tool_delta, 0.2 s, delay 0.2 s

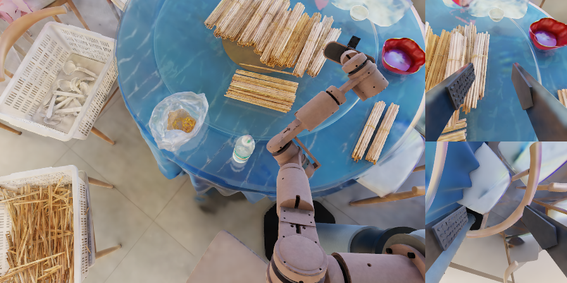R 966 846 297, 2 100 3, 100 -2 -8, 82. L 461 800 570, 35 72 61, 87 0 -49, 52. Camera 982, -2 96 28, 100 2 0

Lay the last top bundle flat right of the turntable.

R500500500 L516375502503501497501
